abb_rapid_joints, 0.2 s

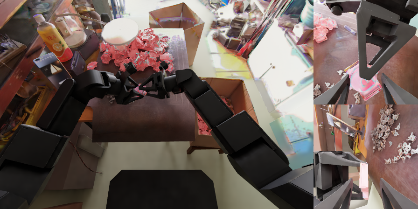R joints -25 5 32 -73 -87 -5 66, 544 76 476, -2 94 -33, 13 -32 -94, 44. L joints 20 -24 -21 88 40 -49 -54, 537 98 477, 28 -70 -65, -92 -38 1, 51. Torso joints 119. Base. Camera 218 25 921, 50 0 -86, 0 -100 0
T_ROB_R: MoveAbsJ [-25.4,5.4,31.5,-73.3,-87.1,-4.9,65.7], vmax, fine, tool0;
T_ROB_R: g_MoveTo 44.1;
T_ROB_L: MoveAbsJ [19.6,-24.3,-20.6,88.3,39.8,-48.6,-54.4], vmax, fine, tool0;
T_ROB_L: g_MoveTo 51.4;
Set_torso [119.2];
Set_base [0.0,0.0,0.0];

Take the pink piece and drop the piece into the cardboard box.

T_ROB_R: g_MoveTo 0.0;
T_ROB_L: g_MoveTo 30.0;
